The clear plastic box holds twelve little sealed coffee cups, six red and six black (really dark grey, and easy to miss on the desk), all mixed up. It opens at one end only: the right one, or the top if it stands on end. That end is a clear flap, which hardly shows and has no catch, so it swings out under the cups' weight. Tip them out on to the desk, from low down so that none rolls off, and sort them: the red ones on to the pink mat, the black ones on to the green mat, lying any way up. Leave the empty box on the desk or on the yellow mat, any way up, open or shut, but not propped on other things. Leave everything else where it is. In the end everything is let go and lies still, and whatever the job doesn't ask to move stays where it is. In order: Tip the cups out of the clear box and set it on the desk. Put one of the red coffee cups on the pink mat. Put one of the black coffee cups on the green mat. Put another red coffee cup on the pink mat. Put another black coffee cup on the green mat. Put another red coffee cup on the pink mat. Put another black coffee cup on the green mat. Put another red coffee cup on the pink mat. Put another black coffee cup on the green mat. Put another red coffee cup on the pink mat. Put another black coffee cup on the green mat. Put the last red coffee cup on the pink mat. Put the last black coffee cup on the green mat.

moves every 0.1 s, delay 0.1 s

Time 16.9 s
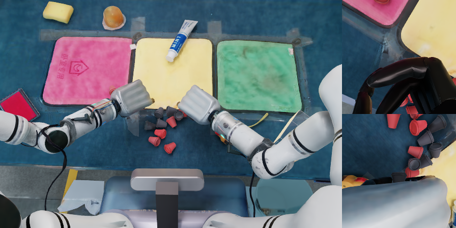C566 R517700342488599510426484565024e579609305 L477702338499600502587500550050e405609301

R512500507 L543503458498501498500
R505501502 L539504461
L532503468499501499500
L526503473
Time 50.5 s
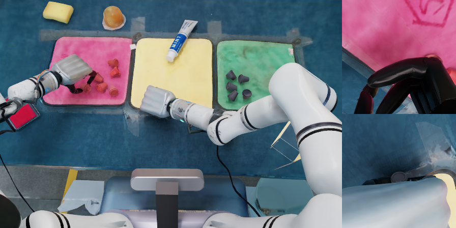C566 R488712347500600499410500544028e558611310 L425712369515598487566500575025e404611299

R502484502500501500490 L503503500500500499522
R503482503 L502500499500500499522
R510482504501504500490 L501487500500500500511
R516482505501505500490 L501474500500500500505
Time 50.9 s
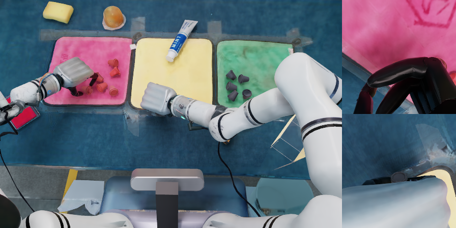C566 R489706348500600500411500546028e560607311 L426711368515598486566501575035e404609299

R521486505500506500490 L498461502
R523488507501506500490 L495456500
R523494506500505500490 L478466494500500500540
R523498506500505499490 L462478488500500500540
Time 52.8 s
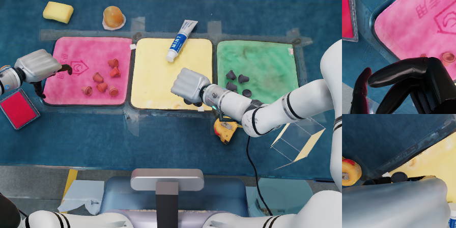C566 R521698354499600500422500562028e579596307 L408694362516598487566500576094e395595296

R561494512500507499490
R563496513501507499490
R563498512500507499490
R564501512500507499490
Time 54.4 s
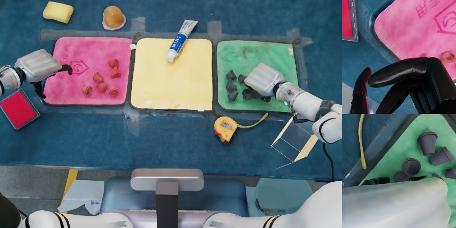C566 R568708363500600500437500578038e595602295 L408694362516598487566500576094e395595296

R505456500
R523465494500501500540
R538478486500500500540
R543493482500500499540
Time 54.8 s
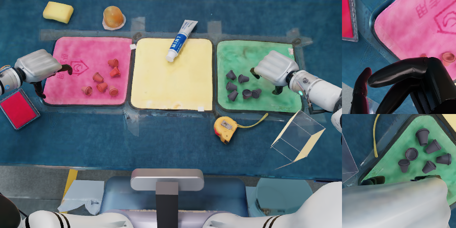C566 R576694360499600499438500578072e599591293 L408694362516598487566500576094e395595296

R537498485501500499526
R519500492500500499513
R506500498
R499499501e503500497
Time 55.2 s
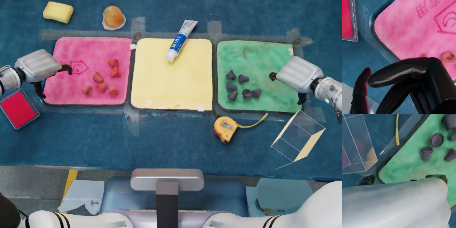C566 R585694356500600500438500578095e602589290 L408694362516598487566500576094e395595296

Re503501497
hold
hold
hold
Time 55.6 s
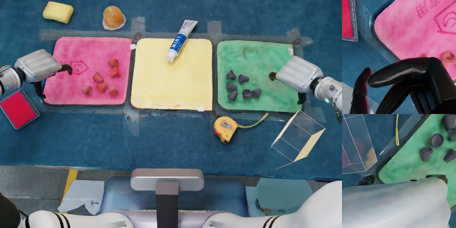C566 R585694356500600500438500578095e602589289 L408694362516598487566500576094e395595296

hold
hold
hold
hold
hold
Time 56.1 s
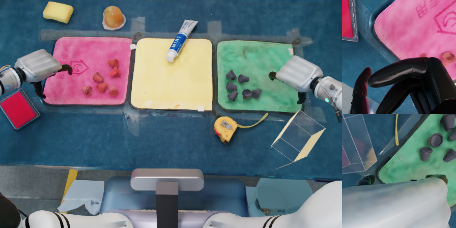C566 R585693356500600500438500578095e602589289 L408694362516598487566500576094e395595296

hold
hold
hold
hold
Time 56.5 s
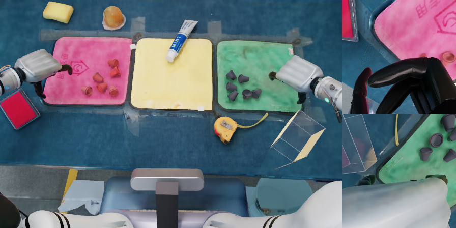C566 R585693356500600500438500578095e602589289 L408694362516598487566500576095e395595296

hold
hold
hold
hold
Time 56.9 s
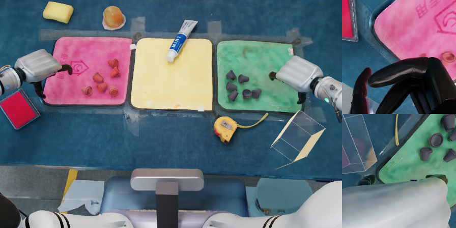C566 R585693356500600500438500578095e602589289 L408694362516598487566500576095e395595296

hold
hold
hold
hold
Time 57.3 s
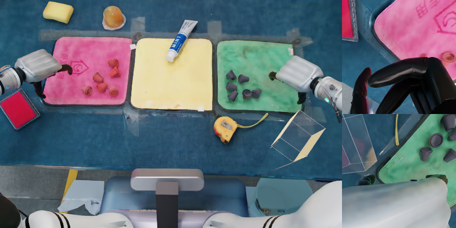C566 R585693356500600500438500578095e602589289 L408694362516598487566500576095e395595296

done
